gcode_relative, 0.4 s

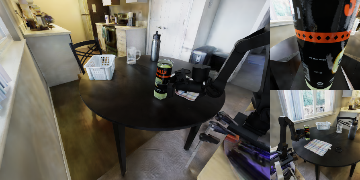R 402 146 99, 92 34 -17, 35 -94 -1, 71. Camera 66 591 410, 66 -51 -56, -61 -79 0

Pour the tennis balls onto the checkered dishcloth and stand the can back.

G91 G1 X1.4 Y-13.8 Z37.6 A4.9 B5.9 C-3.9 S61.0
